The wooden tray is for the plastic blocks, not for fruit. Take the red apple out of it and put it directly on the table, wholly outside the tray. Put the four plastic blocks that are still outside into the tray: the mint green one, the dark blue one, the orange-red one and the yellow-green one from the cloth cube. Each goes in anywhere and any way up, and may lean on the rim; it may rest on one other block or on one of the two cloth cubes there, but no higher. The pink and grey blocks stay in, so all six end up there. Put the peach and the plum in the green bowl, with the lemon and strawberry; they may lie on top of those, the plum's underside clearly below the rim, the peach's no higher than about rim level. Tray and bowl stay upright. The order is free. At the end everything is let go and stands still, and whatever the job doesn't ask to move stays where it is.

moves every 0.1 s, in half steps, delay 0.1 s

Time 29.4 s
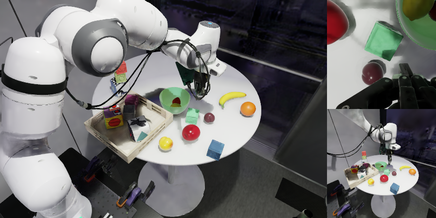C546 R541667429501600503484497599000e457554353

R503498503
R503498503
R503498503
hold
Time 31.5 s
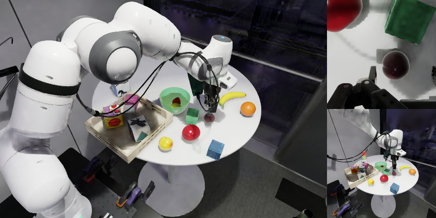C546 R553677420500600499495501600075e464562356

R517516495503504500500
R517516495501504499500
R516514497
R511510498
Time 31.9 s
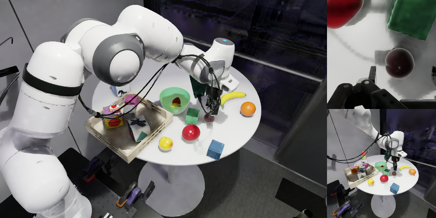C546 R554680419500600499497501600075e466563357

R510506499
R507502499
R507500499
R506500500
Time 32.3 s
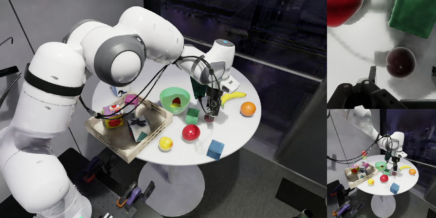C546 R555681419500600499498501600075e466564357

R506500500
R504502499
hold
hold
R497502503
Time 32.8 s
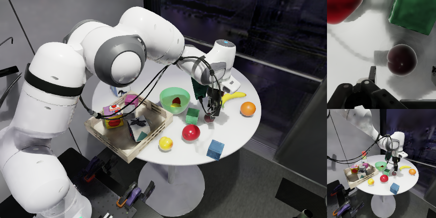C546 R556681418501600499498501600075e466564357

R496500504
R497500503
hold
hold
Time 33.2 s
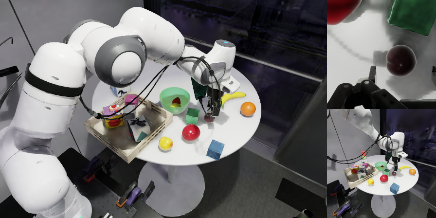C546 R556681419501600500498500600075e467564357

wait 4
R497516500
R497530500
R496542498
R497544497500500503500
R497540497
